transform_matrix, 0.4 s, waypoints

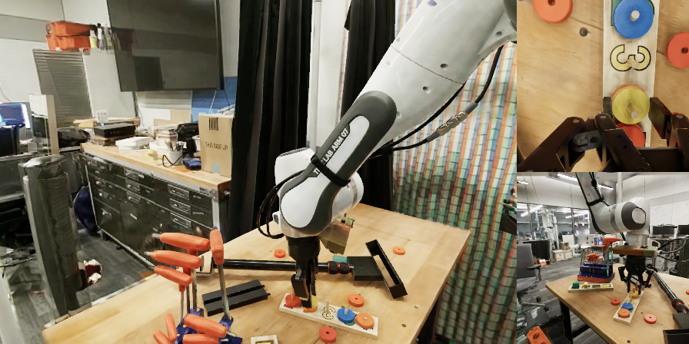R 456 -37 39, -15 -6 -99, -37 93 0, 36. Camera 132 450 497, 68 -68 -26, -71 -71 -1
matrix: -0.919 -0.367 -0.146 0.456 -0.362 0.930 -0.059 -0.037 0.157 -0.001 -0.988 0.039; gripper: 0.036

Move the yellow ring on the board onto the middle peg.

matrix: -0.919 -0.366 -0.149 0.457 -0.361 0.931 -0.059 -0.036 0.160 0.000 -0.987 0.058; gripper: 0.000
